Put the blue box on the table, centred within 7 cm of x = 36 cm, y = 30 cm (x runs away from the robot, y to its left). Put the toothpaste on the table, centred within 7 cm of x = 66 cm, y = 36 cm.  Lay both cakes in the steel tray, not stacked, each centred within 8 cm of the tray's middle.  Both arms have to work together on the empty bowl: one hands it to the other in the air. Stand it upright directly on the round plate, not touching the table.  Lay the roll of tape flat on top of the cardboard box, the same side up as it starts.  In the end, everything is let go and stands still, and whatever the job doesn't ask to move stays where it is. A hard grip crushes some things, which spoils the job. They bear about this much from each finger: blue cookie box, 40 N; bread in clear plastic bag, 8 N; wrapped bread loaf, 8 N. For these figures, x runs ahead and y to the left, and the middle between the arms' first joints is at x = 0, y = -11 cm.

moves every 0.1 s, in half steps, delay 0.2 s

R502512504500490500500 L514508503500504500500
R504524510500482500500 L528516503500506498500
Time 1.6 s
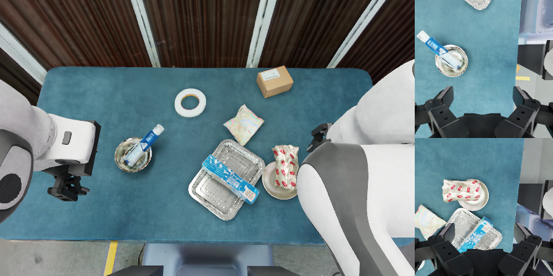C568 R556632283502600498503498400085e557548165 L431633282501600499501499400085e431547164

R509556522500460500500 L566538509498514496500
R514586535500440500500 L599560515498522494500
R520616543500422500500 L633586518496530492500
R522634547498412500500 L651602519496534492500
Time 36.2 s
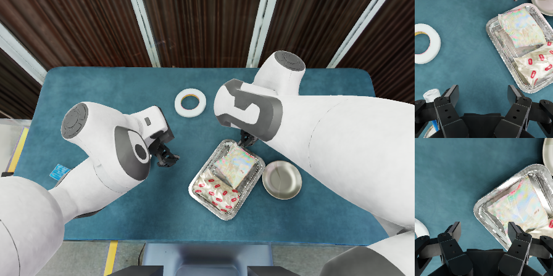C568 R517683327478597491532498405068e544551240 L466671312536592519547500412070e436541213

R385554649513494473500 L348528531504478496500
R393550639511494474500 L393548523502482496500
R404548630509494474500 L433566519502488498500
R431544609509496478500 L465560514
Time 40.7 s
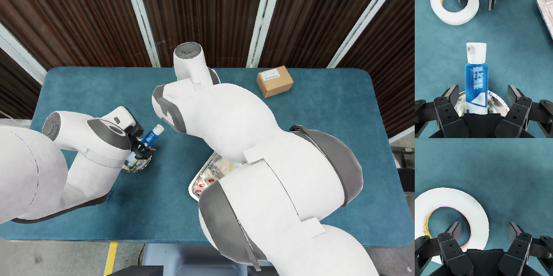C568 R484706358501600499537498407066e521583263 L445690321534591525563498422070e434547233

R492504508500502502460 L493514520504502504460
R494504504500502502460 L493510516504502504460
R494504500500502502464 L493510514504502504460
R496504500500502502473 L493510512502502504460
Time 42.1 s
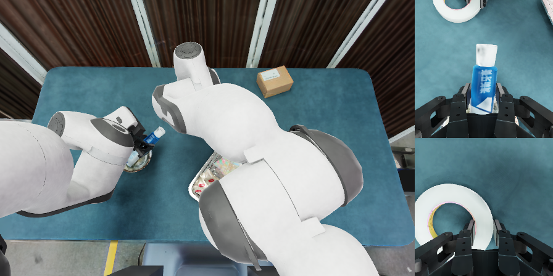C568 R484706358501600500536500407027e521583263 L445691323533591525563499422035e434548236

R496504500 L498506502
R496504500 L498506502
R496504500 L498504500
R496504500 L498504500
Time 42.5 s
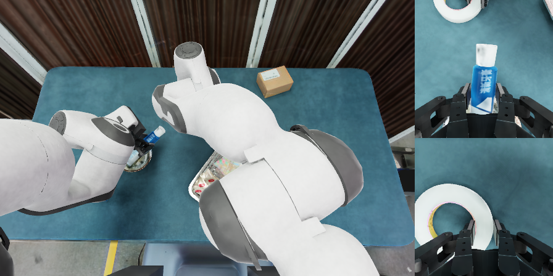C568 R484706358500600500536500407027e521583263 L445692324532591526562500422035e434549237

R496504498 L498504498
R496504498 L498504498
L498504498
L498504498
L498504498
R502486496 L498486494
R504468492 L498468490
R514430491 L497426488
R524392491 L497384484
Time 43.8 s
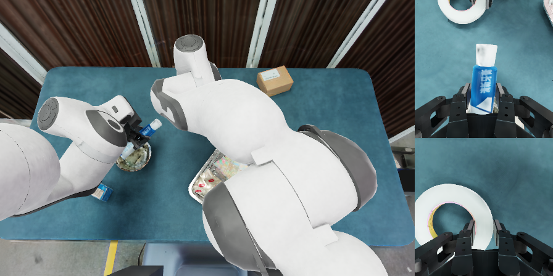C568 R485697360498600501537502407027e523578261 L442682328529592525562502421035e433546231

R700442537496472494490 L363494572475468511490
R693450535496472492490 L360518586473466513490
R683452534496470492490 L361528596471466513490
R677450534496470492490 L361532604471466513490
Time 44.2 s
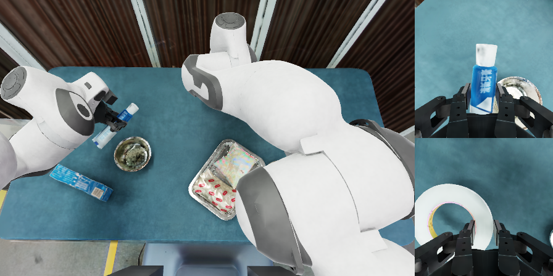C568 R510688367497600502547503412027e534573262 L423674336521595523571501429035e429546231

R674446538496470494490 L361530608473466513490
R674442544496470494490 L357526609473466515490
R676442550496470494490 L355528609473466515490
R676446552496470494490 L353532607471464517490
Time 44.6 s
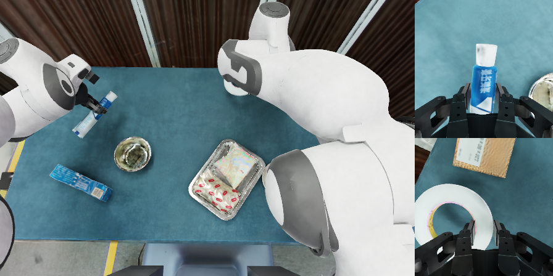C568 R535685373498600502557503418027e544572264 L402679350511598514580500440035e426555246

R664474554496470494490 L372560594475468513490
R654504553496472494490 L390588581479472511490
R610532541494478494490 L427594555486480507490
R571548529494486494490 L454586532490486506490
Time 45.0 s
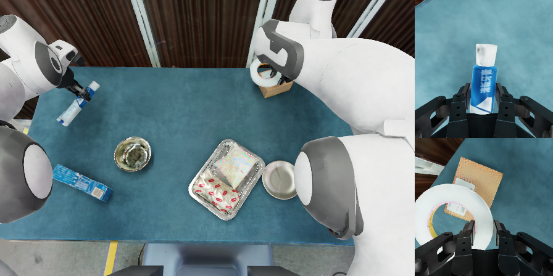C568 R560680380497600502567504426027e553574267 L383686364503600505587500451035e422570262

R533544518494490494490 L475556515492488504490
R514530511494492492490 L486526507496490502490
R510516508498492492490 L488504505498490502490
R516508509500494492490 L488498501500490500490
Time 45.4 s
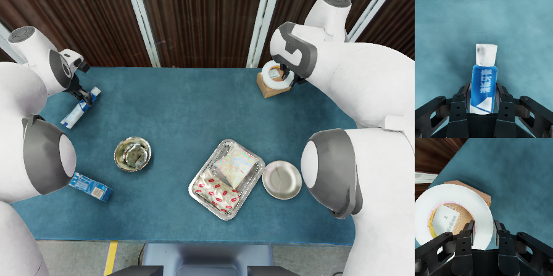C568 R570689382497600500570503429027e558581271 L377703368500600500589500454035e419584271

R518502509500494492490 L488498497500490500490
R518502509500494492490 L488498497500490500490
R518500509500494492490 L488498497500490500490
R518500509500494492490 L488496497500490500490
R518500509500494492490 L488496497500490500490
R518500509500496494490 L488496497500490500490
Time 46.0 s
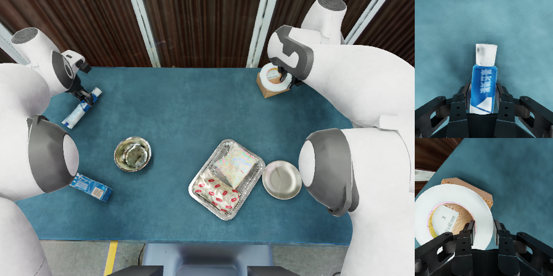C568 R569691382497600500571502430027e558582272 L377704369500600500588500453035e419586272

R516500509 L490496496500490500490
R516500509 L490498496498494500490
R516500509 L494498496
R516500509 L498498496
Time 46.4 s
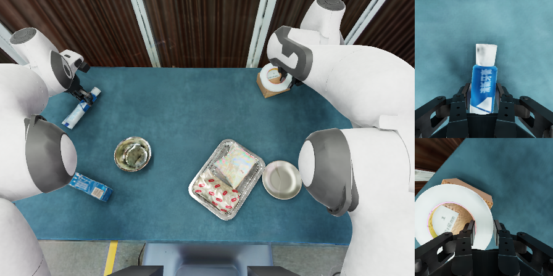C568 R569691382498600500572501431027e558582272 L376704369500600500590500457035e418586272

R516500507 L500498496
R516500507 L502498496
R514500507 L502498496
R514500507 L504498496
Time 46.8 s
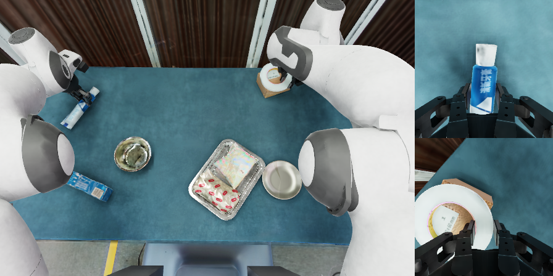C568 R569691382498600500572501431027e558583272 L375704369500600500591500458035e418586271

R514500507 L504498496
R514500505 L504498496
R514500505 L504498496
R514500505 L502498496
R512500503 L502498498
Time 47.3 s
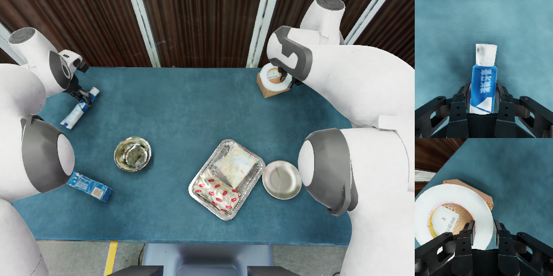C568 R569691383498600500573501431027e558583272 L375704369500600500591500458035e418586271

R512500503
R512500503
R512500503
R512500503
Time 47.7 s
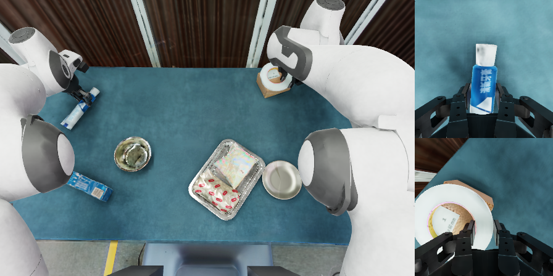C568 R570691383498600500573501431027e558583272 L376704368500600499591500458035e418586271

R512500503500500496540 L500498500500500500535
R512500501500500496540 L500498500502500500535
R512500501500500496540 L500498500502500500535
R508496500500502498533 L500498502502500500527
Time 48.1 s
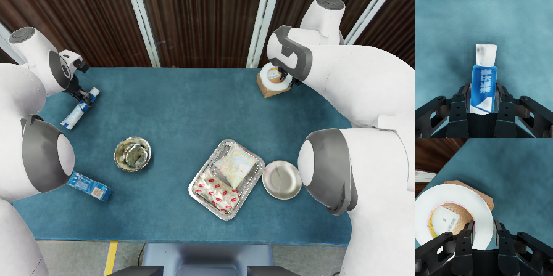C568 R570691383499600500573501431031e558583273 L376704368500600499591499458039e418586271

R502490500500502500524 L500498502502500500518
R498488500500502500515 L500498502502500500508
R494466498500500500506 L500476502
R494448494 L500456502
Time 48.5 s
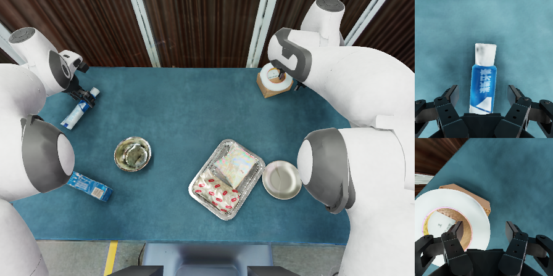C568 R572692383500600500573500432065e558584273 L376704368500600499591499458070e418586271

R476420463500490506482 L508418490502498500480
R457398430500480510482 L517384475500496498480
R429402383499466516486 L545396428496486490484
R409414344499456522495 L571420385495476482494
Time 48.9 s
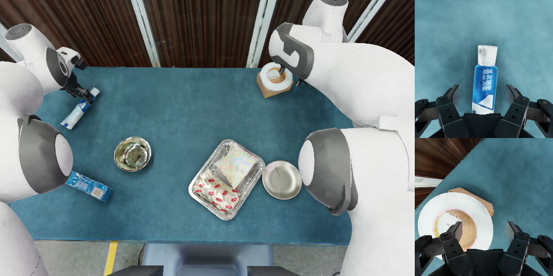C568 R571687385500600503574502433060e558581271 L375699369500600500591500458061e418583270

R396430317501450526500 L593454352493468476500
R395442307505446528500 L606480333493464472500
R397448301507446528500 L610490329493462470500
R401450301509446528500 L612490331497462472500
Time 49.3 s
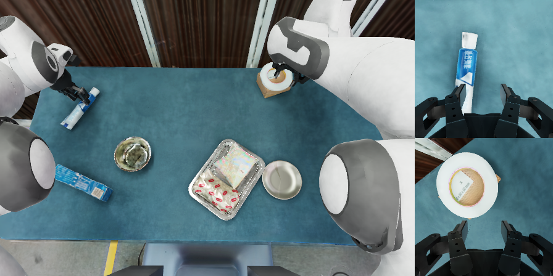C568 R560675372492600503586508450050e558566260 L383688358507600498594492467050e420570262

R403448303511448529500 L612486335499462472500
R405448305511448527500 L612484339499462474500
R414450318511452525500 L603482351501464476500
R422454330511454523500 L594482362501466478500
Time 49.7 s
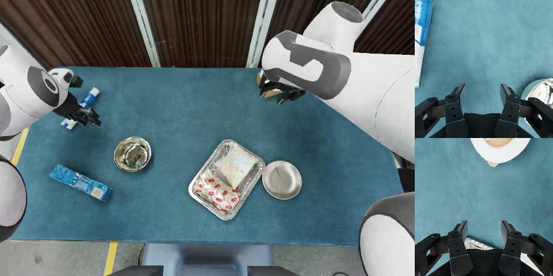C568 R545668350477597501594522476050e558552243 L397689335522597495596477484050e423558250

R442466363509466516500 L575482393503474484500
R459474392507474512500 L556484420502480490500
R477486425504486508500 L536484456504486494500
R488492447502492508500 L523486479504490498500
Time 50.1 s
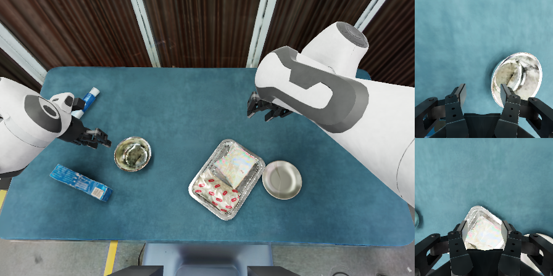C568 R533662331468595499595532498050e556544228 L408689316533594497594467498050e424550238

R492496462500496506500 L514490495504492500500
R493498470500498506500 L510492500504494500500
R493498472 L510496502504494500500
R493498474 L510496502504494500500
